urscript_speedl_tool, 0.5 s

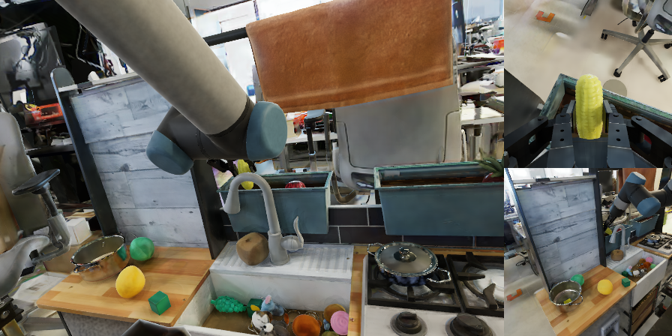R -63 225 709, 10 81 58, 99 -12 -1, 29. Camera 428, -6 30 95, 98 19 0

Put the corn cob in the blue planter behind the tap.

speedl(in_tool([-0.010, -0.002, 0.010, 0.00, 0.00, 0.00]), a=5)
rq_move(255)
